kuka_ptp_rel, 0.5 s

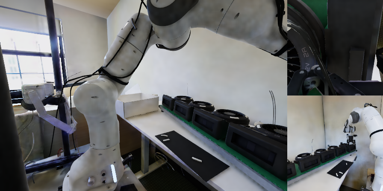R joints -28 33 -29 -91 17 118 -137, 426 -530 140, -2 1 -100, -97 23 2, 85. Camera -75 -438 381, 48 85 -20, 87 -49 1

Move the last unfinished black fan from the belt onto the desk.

PTP_REL {A1 -0.26, A2 0.00, A3 0.37, A4 0.08, A5 -0.22, A6 0.11, A7 0.21}
GRIP(85.2)
